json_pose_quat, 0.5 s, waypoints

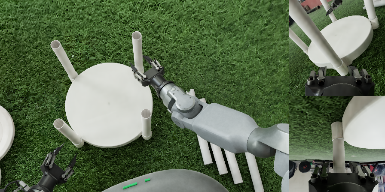R 617 -101 108, 87 32 -37, -34 94 -1, 50. L 370 203 74, 69 -52 -51, -72 -52 -46, 55. Camera 119 8 1248, 30 -8 -95, -26 -96 0
{"right": {"position": [0.617, -0.101, 0.108], "rotation": [0.551, -0.146, 0.816, 0.096], "gripper": 0.050}, "left": {"position": [0.370, 0.203, 0.074], "rotation": [0.020, 0.716, -0.490, 0.496], "gripper": 0.055}}

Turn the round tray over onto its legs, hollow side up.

{"right": {"position": [0.618, -0.102, 0.110], "rotation": [0.552, -0.145, 0.815, 0.095]}, "left": {"position": [0.369, 0.201, 0.087], "rotation": [-0.137, 0.546, -0.662, 0.494], "gripper": 0.056}}
